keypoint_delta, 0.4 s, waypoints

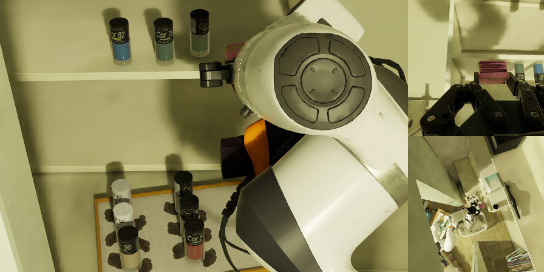R 55 434 661, -8 52 85, -100 0 -9, 49. Camera 1504, -1 63 77, 100 1 0

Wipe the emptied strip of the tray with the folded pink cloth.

R499506578468503493546504502
